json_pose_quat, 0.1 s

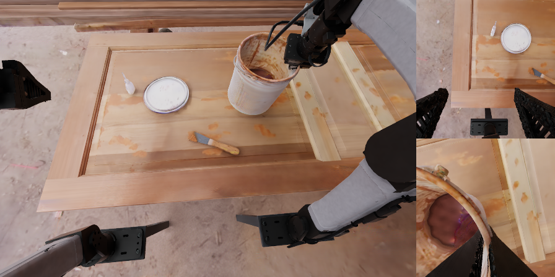R 448 -296 199, 37 -12 -92, -26 -96 2, 7. L 275 313 314, 47 0 -88, 1 -100 1, 94. Camera 67 1 558, 40 -6 -92, -8 -100 3
{"right": {"position": [0.448, -0.296, 0.199], "rotation": [0.038, 0.972, -0.127, 0.195], "gripper": 0.007}, "left": {"position": [0.275, 0.313, 0.314], "rotation": [0.003, 0.971, 0.007, 0.240], "gripper": 0.094}}

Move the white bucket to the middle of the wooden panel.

{"right": {"position": [0.451, -0.296, 0.197], "rotation": [0.039, 0.971, -0.128, 0.196], "gripper": 0.000}}
